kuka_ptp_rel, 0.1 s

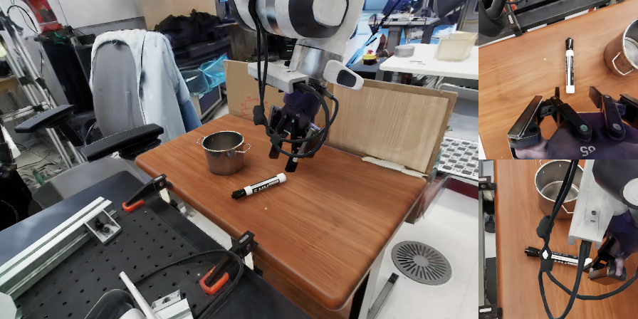R joints -13 37 6 -105 0 120 11, 532 -48 48, -37 12 -92, 30 95 0, 57. Camera 171 -356 360, 53 66 -53, 73 -68 -11

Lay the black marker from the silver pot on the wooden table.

PTP_REL {A1 -0.10, A2 -1.26, A3 0.08, A4 0.02, A5 0.26, A6 -1.23, A7 0.10}
GRIP(87.2)
